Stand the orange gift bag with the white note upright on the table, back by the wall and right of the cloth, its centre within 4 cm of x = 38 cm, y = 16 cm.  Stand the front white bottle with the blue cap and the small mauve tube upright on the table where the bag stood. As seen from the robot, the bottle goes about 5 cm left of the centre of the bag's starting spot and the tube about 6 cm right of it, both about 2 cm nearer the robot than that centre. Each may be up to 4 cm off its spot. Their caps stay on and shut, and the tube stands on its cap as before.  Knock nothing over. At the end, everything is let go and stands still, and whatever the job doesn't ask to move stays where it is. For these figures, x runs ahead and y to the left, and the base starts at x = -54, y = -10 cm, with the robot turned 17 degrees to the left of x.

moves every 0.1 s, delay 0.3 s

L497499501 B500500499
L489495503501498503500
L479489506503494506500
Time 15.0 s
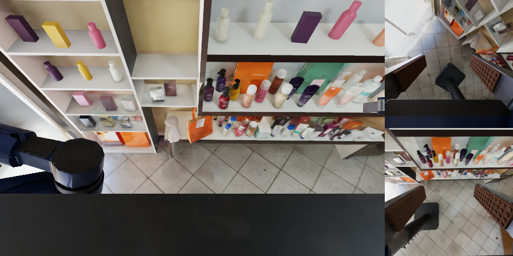C558 R612584315503583555600497499076 L370628305503596529574479564075 E500558

L471484508504492507500
L461479508505490508500
L454473505506487510500
L449469499506484510500
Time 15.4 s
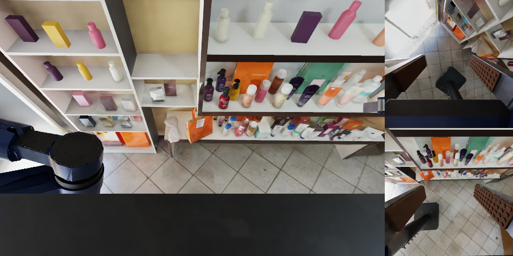C558 R612584315503583555600497499076 L361623307493595532570482569075 E500558

L447467492506483510500
L445467482506480510500
L449469471505479508500
L454475459503478505500
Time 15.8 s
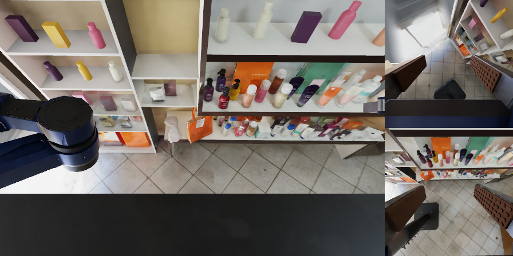C558 R612584315503583555600497499076 L339610306470589535555486582075 E500558

L462483449502477502500
L472493440500478500500
L484505436498480496500
L496516434496482493500
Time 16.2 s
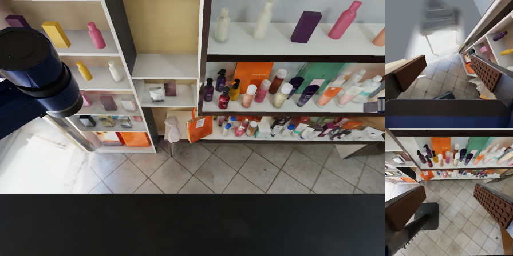C558 R612584315503583555600497499076 L318599288451584525525486596075 E500558

L509527438495485490500
L518535441493490488500
L524541445491494486500
L532547458492500484500
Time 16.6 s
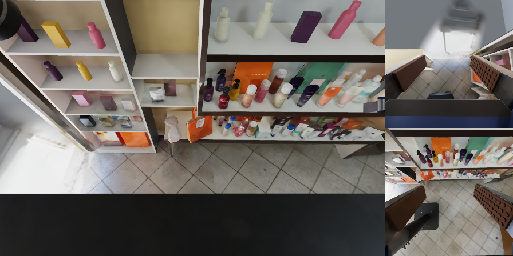C558 R612584315503583555600497499076 L315605259455589506498492600075 E500558

L536551474493507484500
L534550481493510485500
L532551499497516486500
L531551511499520488500
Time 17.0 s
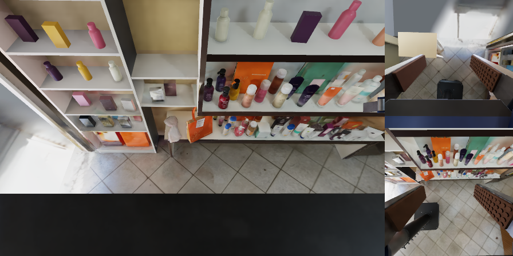C558 R612584315503583555600497499076 L326624237474596491497509600075 E500558

L528549523501522490500
L526548538504524492500
L526544550507525494500
L527538560510525496500
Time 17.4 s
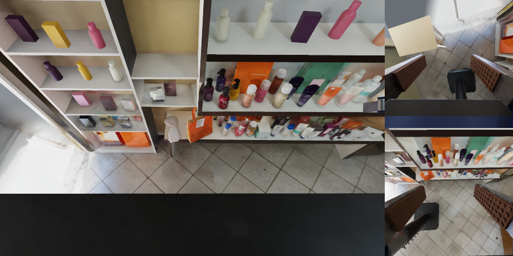C558 R612584315503583555600497499076 L338645241488599493528510595075 E500558

L529532569513524498500
L528526573514522499500
L532517575515521499500
R500497500 L532509571515519500500
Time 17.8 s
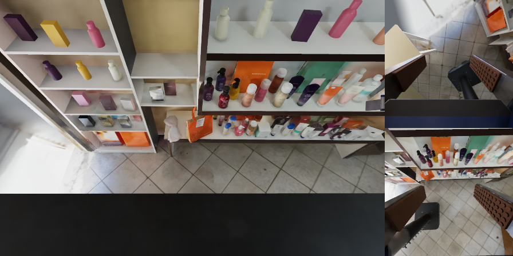C558 R612582315503583556600497499076 L347659265492599509561498579075 E500558

R500497500 L532503565514516501500
L529499556512512501500
L525497544510510500500
L518496532508507500500
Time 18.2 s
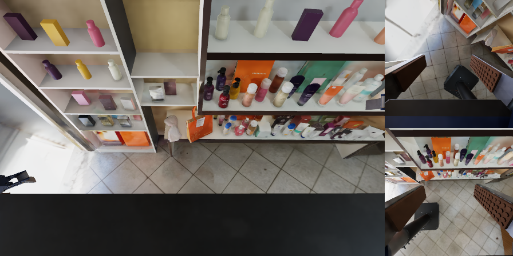C558 R612582315503583556600497499076 L360664296497595532581483556075 E500558

L510498518504504500500
L504500506
hold
hold
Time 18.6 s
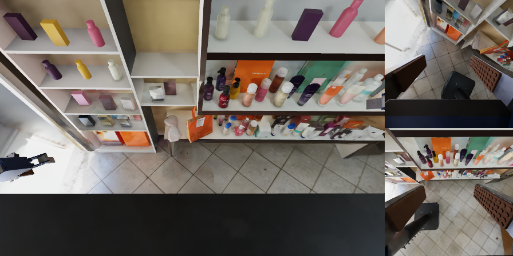C558 R612582315503583556600497499076 L368662311501590543587478545075 E500558

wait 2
R500510500 L497501501
R500519500 L495502501501500501500
R501523498 L488504503501500503500
R501523498 L484506504501501504500
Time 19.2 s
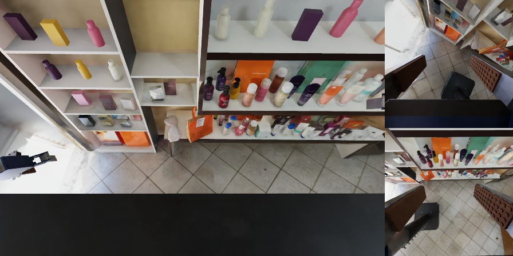C558 R612583315503583556600497500076 L368662311501590543587477544075 E500558

R501523499 L478509506502501506500
R501523498 L474512507502502507500
R502523497 L471521508502502507500
R500523500 L466529510503502508500
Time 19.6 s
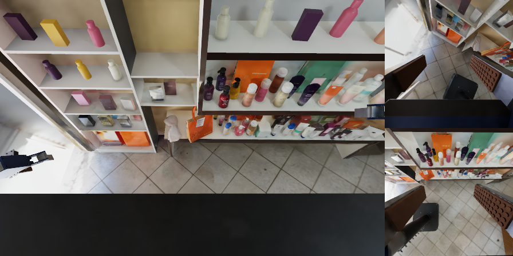C558 R612592315502583556600497500076 L360665313496589545588482543075 E500558

R500524500 L465532511504503509500
R500524500 L464532512504503510500
R500523500 L465532512504504509500
R502524497 L466531513505504509500
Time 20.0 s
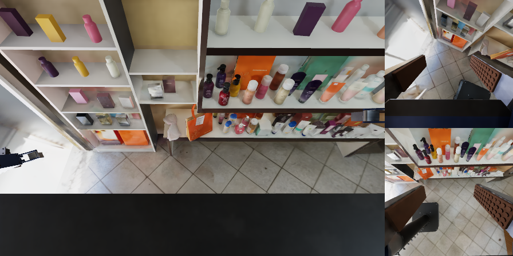C558 R612593314503583555600497499076 L346666318486585550592492539075 E500558

R500524500 L466531514506505510500
R500524500 L470531514506506509500
R500523500 L473530513507506509500
R500523500 L476530513507507508500
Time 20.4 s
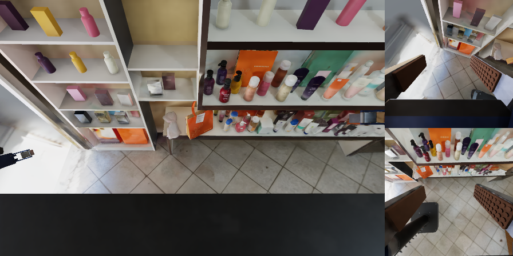C558 R612595314503583555600498499076 L330671325477578559594503533075 E500558

R500523500 L482530511507508507500
R500523500 L485529511508509507500
R499523500 L492530508508510505500
R500523500 L497530505508510504500
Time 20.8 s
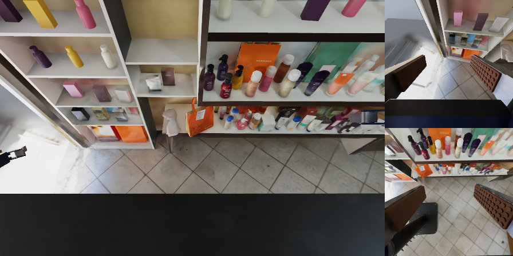C558 R612594314503583555600497499076 L319672332475567570596512524075 E500558

R500523500 L503530501508510503500
R500524500 L508530499508511502500
R500524501 L514531494507511501500
R500523500 L518531491506511499500
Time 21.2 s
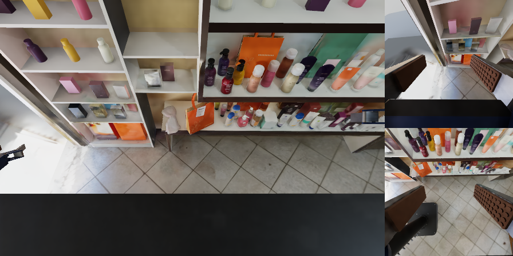C558 R612594314503583555600497499076 L317673336482555582598516511075 E500558

R500523500 L522530487506512498500
R500523501 L524530483506512497500
R500524500 L527531479505511496500
R501524497 L530529477504511496500
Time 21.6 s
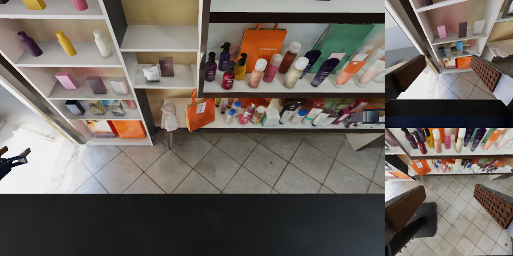C558 R612593314503583555600497499076 L325674333498545589599515494075 E500558

R500524499 L530529474504511494500
R500523500 L530528472503511494500
R500523500 L530527471502510494500
R500523500 L529526470502509493500
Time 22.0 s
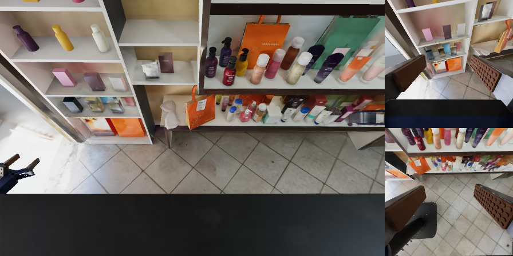C558 R612595315503584555600497499076 L337678324517537591597509478075 E500558

R500524500 L526525470501508494500
R499524500 L525524471501508494500
R500523500 L522524474501507494500
R500523500 L519524476500506495500
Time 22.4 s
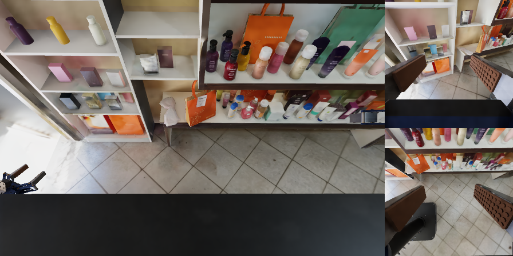C558 R612595315503583555600497499076 L350678311534532589593501464075 E500558

R500523500 L516523480500505496500
R500523500 L513522484500503496500
R500524500 L508523489500502497500
R500524500 L505523493
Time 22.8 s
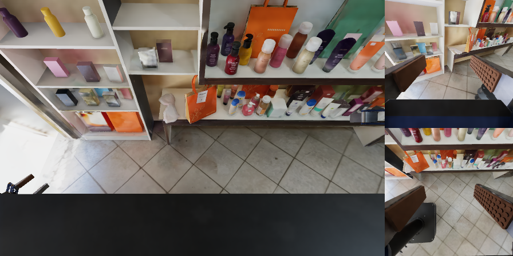C558 R612594314503583555600498499076 L359678301545528585589494455075 E500558

R500523500 L503523497
R500523500 L500523499
R500523500 L500523500
R500523500 L500524500
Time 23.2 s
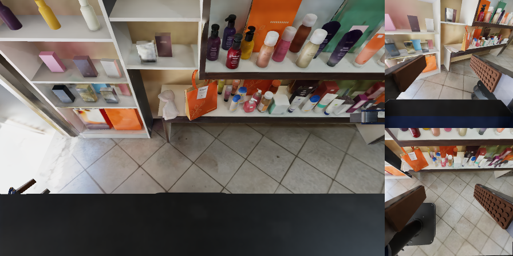C558 R612594315503583555600498499076 L361678298547526584588491454075 E500558

R500524500 L500523500
R500524500 L500523500
R500523500 L500524500
R500523500 L500524500
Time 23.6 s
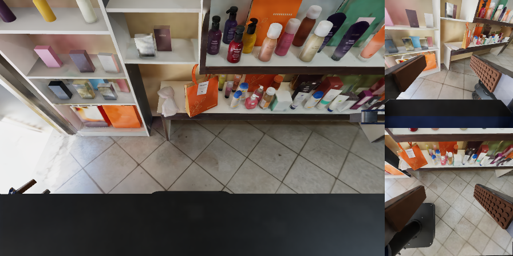C558 R612594315503583555600498499076 L361678298547526584588491454075 E500558

R500514500 L500514499
R500505500 L500504499
hold
hold
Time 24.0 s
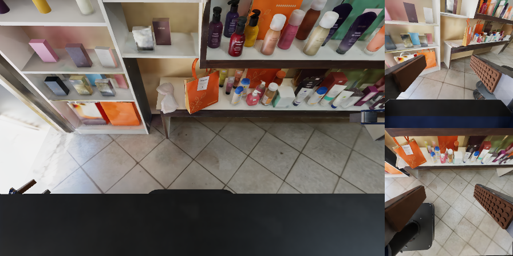C558 R612595315503583555600498499076 L361678298547527584588491454075 E500558

hold
B504497496
B508494492
B512491489
B515489488
B516489487
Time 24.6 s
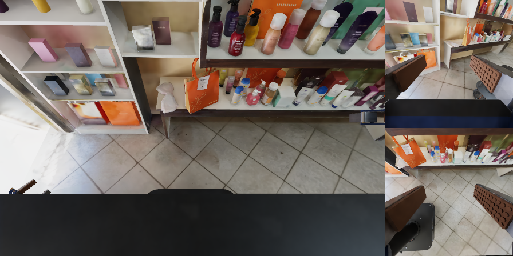C558 R612595315503583555600497499076 L361678297547527584588491454075 E500558

B516488487
B516488487
B516488487
B516488487
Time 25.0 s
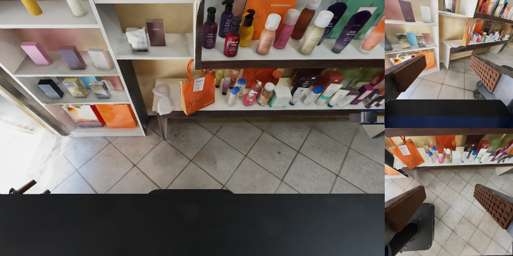C558 R612595315503583555600497499076 L361678297547527584588491454075 E500558

B516488487
B516488487
B516488487
B515488487
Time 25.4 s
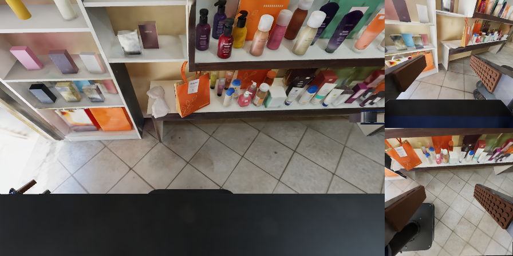C558 R612595315503583555600497499076 L361678297547527584588491454075 E500558

B515488487
B515488487
B516489487
B516489487
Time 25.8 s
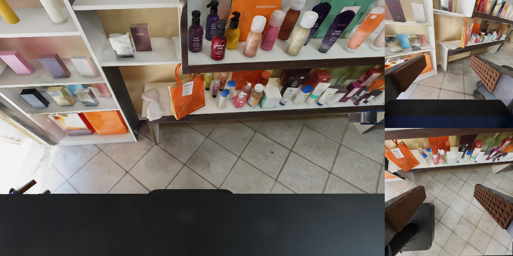C558 R612595315503583555600497499076 L361678297547527584588491454075 E500558

B516488487
B516488487
B516488487
B516488487
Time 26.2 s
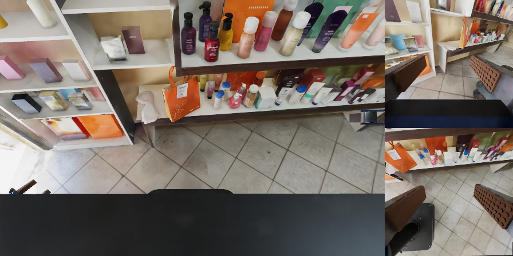C558 R612595315503583555600497499076 L361678297547527584588491454075 E500558

B516488487
B516488487
B516488487
B516488487
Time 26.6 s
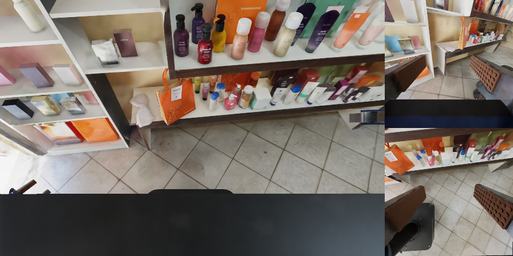C558 R612595315503583555600497499076 L361678297547527584588491454075 E500558

B516488487
B516489487
B516489487
B516489486
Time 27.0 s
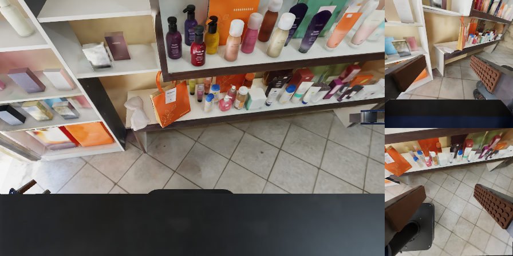C558 R612595315503583555600497499076 L361678297547527584588491454075 E500558

B516488486
B516488487
B516488487
B516488487
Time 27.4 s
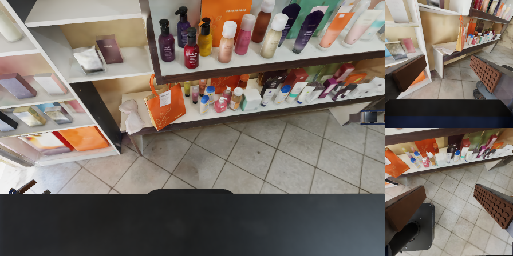C558 R612595315503583555600497499076 L361678297547527584588491454075 E500558

B516488487
B516488487
B516488487
B516488487
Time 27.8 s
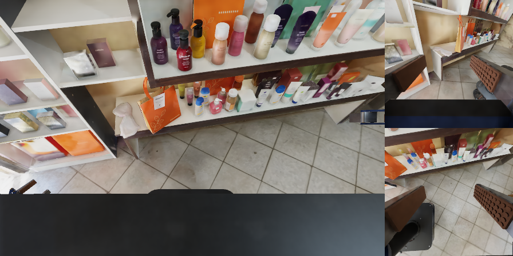C558 R612595315503583555600497499076 L361678297547527584588491454075 E500558

B516488487
B516488486
B516489487
B516489487
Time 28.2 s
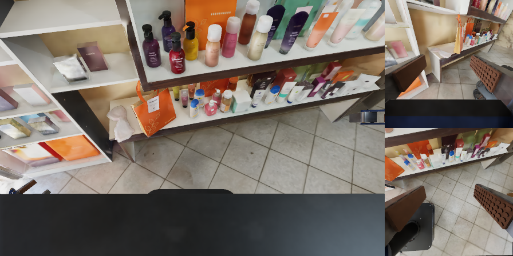C558 R612595315503583555600497499076 L361678297547527584588491454075 E500558

B516489487
B516488487
B516488487
B516488486
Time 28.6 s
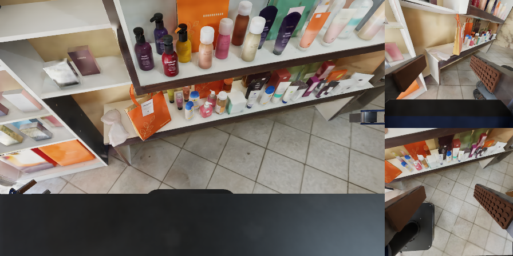C558 R612595315503583555600497499076 L361678297547527584588491454075 E500558

B516488486
B516488487
B516489487
B516489487
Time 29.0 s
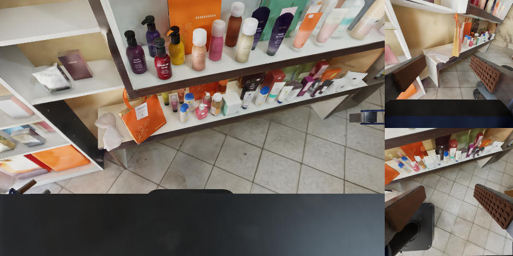C558 R612595315503583555600497499076 L361678297547527584588491454075 E500558

B516489487
B516488486
B516488487
B516488487
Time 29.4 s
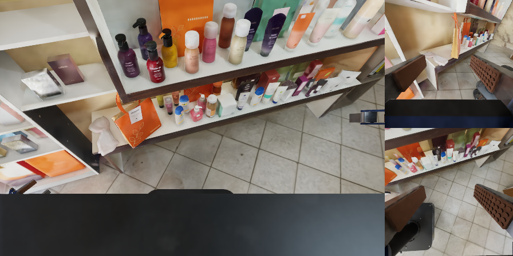C558 R612595315503583555600497499076 L361678297547527584588491454075 E500558

B516488487
B516489487
B516489487
B516489487
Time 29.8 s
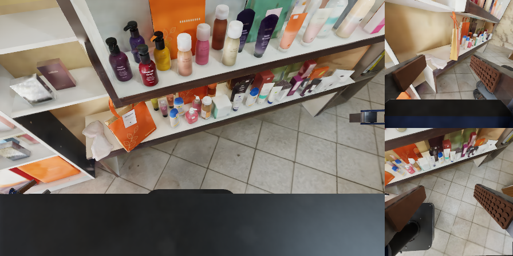C558 R612595315503583555600497499076 L361678297547527584588491454075 E500558

B516488487
B516488487
B516488486
B516488486
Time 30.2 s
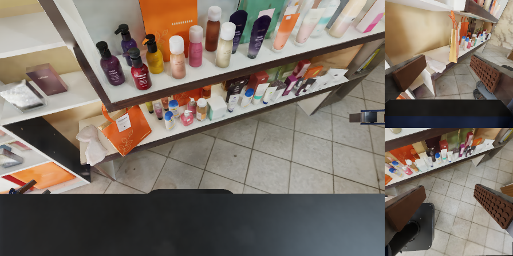C558 R612595315503583555600497499076 L361678297547527584588491454075 E500558

B516489487
B516489487
B516489487
B516489487
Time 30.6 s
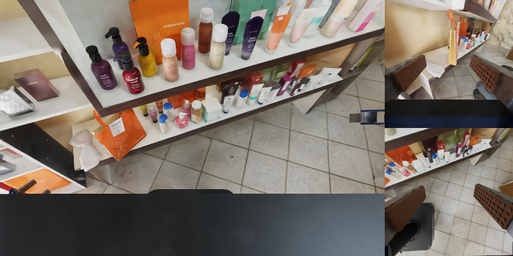C558 R612595315503583555600497499076 L361678297547527584588491454075 E500558

B517488487
B517488487
B517488487
B516488487
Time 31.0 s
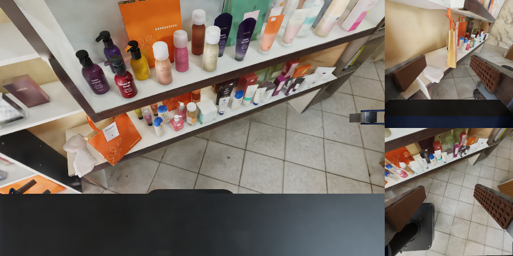C558 R612595315503583555600497499076 L361678297547527584588491454075 E500558

B516489487
B516489487
B512492490
B508495494
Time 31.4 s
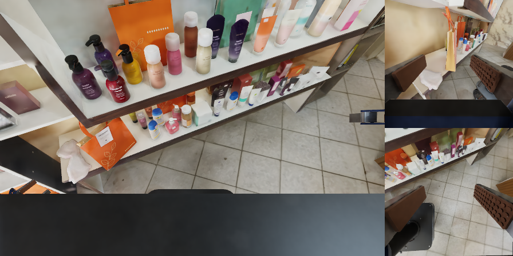C558 R612595315503583555600497499076 L361678297547527584588491454075 E500558

B505497497
hold
hold
hold
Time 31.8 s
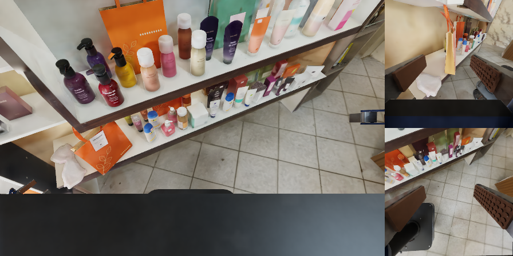C558 R612595315503583555600497499076 L361678297547527584588491454075 E500558

hold
L505501510499502500500
L510502520499503500500
L515501531499504501500
L519501537499505501500
L518500538500504500500
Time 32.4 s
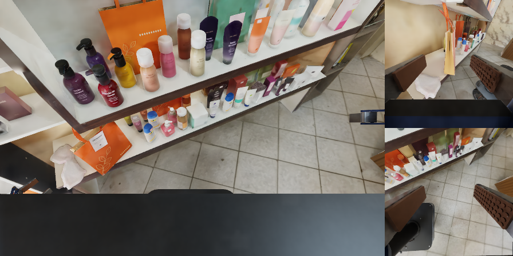C558 R612595315503583555600497499076 L363679301549528583587491452075 E500558

L517500536499504500500
L513500527499503501500
L508499518500502501500
L504500509
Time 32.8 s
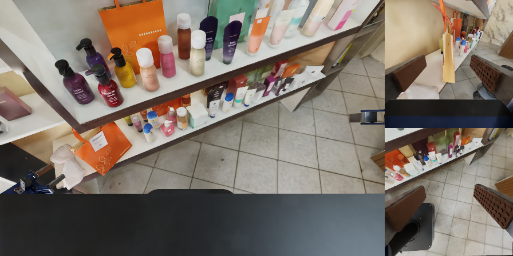C558 R612595315503583555600497499076 L372680317554530579584490446075 E500558

L501500503
hold
hold
L506503508
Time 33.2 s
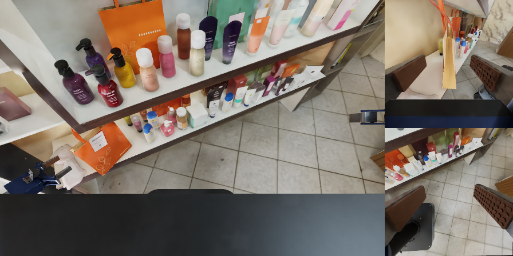C558 R612595315503583555600497499076 L374679321555530578583491445075 E500558

L512505516
L516504521
L517504524
L516503523
L515502521
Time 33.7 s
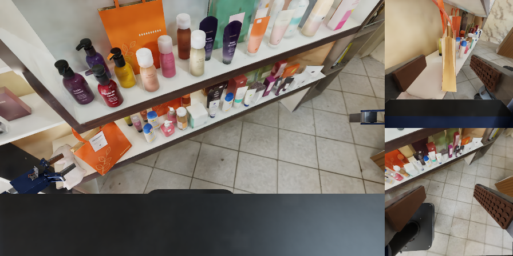C558 R612595315503583555600497499076 L378681327555531578583491445075 E500558

L512501517
L510501514
L505501507501501500460
L502500502501501500460
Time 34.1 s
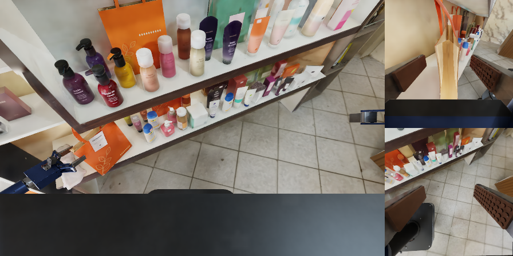C558 R612595315503583555600497499076 L384682336555531578583491445075 E500558

L500500500500500500460
L500500500500500500460
L500500500500500500466
L500500500500500500466
